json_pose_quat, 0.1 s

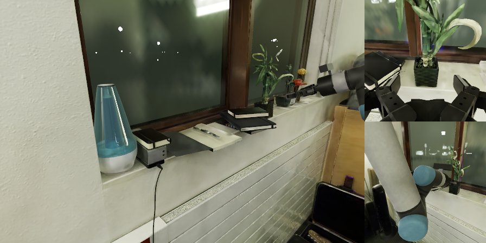R 632 -180 117, 92 10 -38, 10 -99 0, 85. Camera 239 743 288, 74 -60 -30, -64 -77 -2
{"arm": {"position": [0.632, -0.180, 0.117], "rotation": [0.028, -0.828, -0.043, -0.558], "gripper": 0.085}}

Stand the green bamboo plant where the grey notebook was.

{"arm": {"position": [0.631, -0.180, 0.119], "rotation": [0.028, -0.828, -0.044, -0.558]}}
